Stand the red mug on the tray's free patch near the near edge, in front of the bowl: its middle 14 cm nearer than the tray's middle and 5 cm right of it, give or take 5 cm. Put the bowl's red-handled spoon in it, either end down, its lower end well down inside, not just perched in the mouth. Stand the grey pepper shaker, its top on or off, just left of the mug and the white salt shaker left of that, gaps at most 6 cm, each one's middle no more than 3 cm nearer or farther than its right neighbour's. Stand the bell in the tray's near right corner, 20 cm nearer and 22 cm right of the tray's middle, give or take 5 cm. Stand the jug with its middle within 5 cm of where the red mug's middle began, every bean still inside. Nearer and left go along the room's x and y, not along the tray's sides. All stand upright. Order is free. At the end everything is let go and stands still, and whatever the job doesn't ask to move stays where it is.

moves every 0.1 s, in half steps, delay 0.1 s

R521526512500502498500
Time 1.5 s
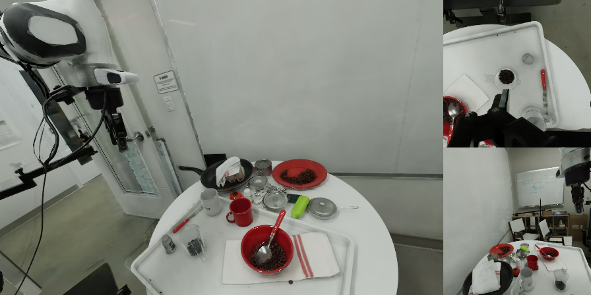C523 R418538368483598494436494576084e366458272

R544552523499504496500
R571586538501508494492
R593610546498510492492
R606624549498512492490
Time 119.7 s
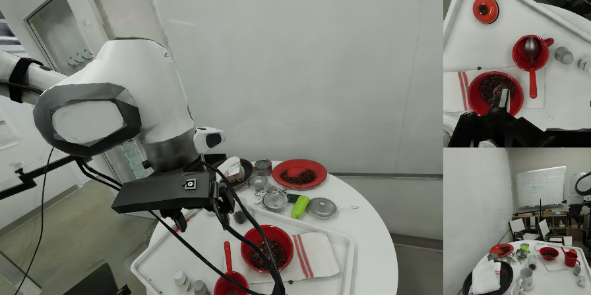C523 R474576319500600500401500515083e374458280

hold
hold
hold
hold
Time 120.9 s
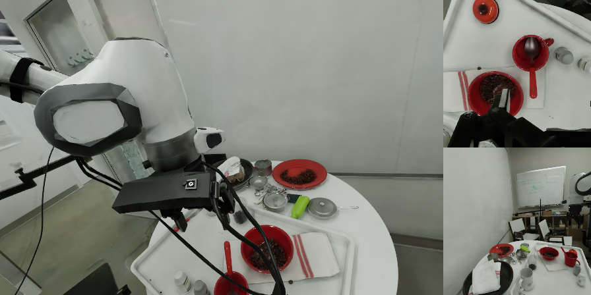C523 R474576319500600500401500515083e374458280

done
